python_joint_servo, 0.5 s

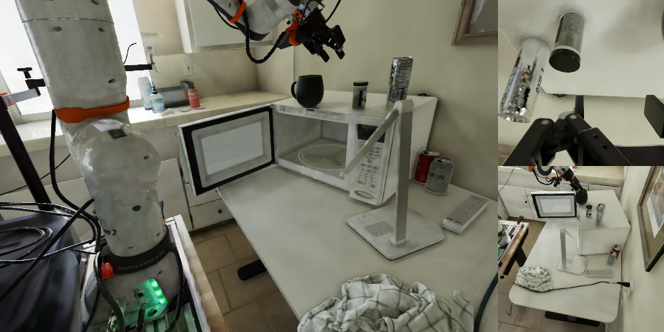R joints 15 1 4 -109 -30 147 31, 688 197 481, 66 -5 -75, -7 99 -13, 61. Camera 57 -472 518, 36 83 -42, 90 -43 -9
arm.servo_j([0.266, 0.017, 0.067, -1.897, -0.526, 2.563, 0.543])
arm.gripper.move(0.061)

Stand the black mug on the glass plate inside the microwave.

arm.servo_j([0.295, -0.100, 0.243, -2.122, -1.471, 2.544, 1.555])
arm.gripper.move(0.024)
